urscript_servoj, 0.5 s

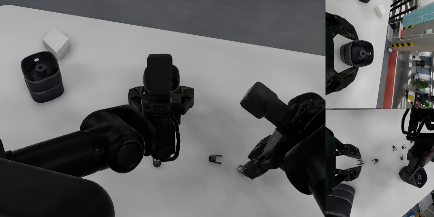R joints -36 -40 41 -91 7 45 66, 499 -210 43, 13 39 -91, 94 -33 0, 26. L joints -46 2 -65 -57 68 5 60, 642 13 50, 80 18 -57, 23 -97 2, 81. Camera -13 -144 951, 55 13 -83, 23 -97 0
servoj([-0.6261, -0.7004, 0.7142, -1.5872, 0.1209, 0.7875, 1.1433]) # right
rq_move(184) # right
servoj([-0.8061, 0.0397, -1.1342, -0.9879, 1.1928, 0.0813, 1.0406]) # left
rq_move(38) # left

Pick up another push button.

servoj([-0.6280, -0.6691, 0.7289, -1.5454, 0.1300, 0.7702, 1.1224]) # right
rq_move(183) # right
servoj([-0.8061, 0.0400, -1.1355, -0.9874, 1.1913, 0.0816, 1.0407]) # left
rq_move(0) # left
